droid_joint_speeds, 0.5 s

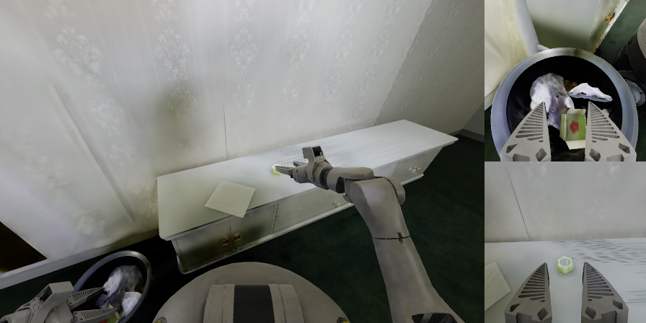R joints -47 -13 0 -123 4 -62 21, 651 -167 518, 83 31 -47, 35 -94 0, 81. L joints 99 43 -29 -83 -14 0 -51, 250 497 240, 48 -33 -81, -57 -82 0, 91. Base. Camera 41 26 989, 81 0 -59, 0 -100 0

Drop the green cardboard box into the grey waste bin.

[0.00, 0.00, 0.00, 0.00, 0.00, 0.00, 0.00, 0.32, 0.40, 0.01, -0.48, -0.55, -0.17, 0.35, -0.09, 0.23, 0.000, 0.000, 0.000]
